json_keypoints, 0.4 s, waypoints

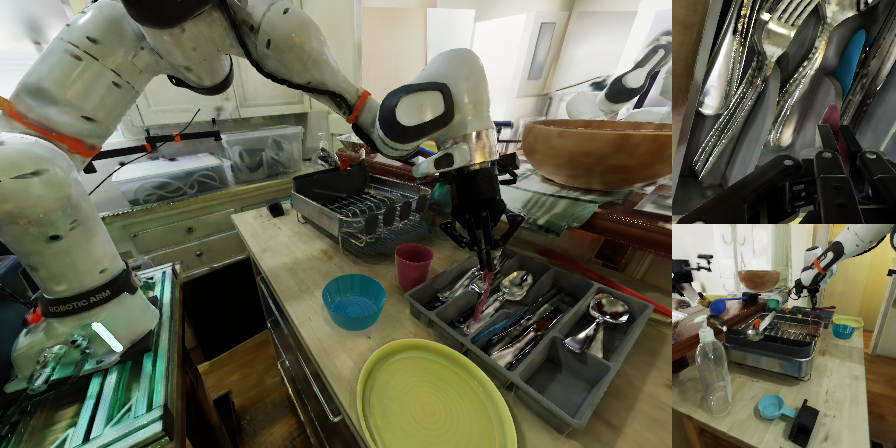R 624 -363 106, -1 -38 -92, 38 -86 35, 8. Camera 232 -554 370, 42 80 -44, 87 -49 -6
{"arm": {"points": [625.3, -317.0, 216.4, 618.4, -350.7, 100.6, 629.1, -375.1, 110.5]}}

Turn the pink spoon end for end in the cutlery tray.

{"arm": {"points": [668.8, -306.7, 190.8, 668.4, -342.0, 75.7, 670.5, -360.6, 83.2]}}
